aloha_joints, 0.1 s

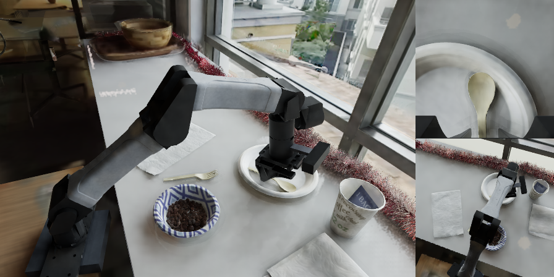R joints 11 142 132 -71 6 60, 487 112 20, 18 -7 -98, -76 -65 -9, 37. Camera 230 -385 507, 14 80 -58, 99 -15 4
[0.184, 2.483, 2.311, -1.236, 0.100, 1.044, 0.50]

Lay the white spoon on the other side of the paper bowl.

[0.186, 2.480, 2.296, -1.200, 0.096, 1.029, 0.50]
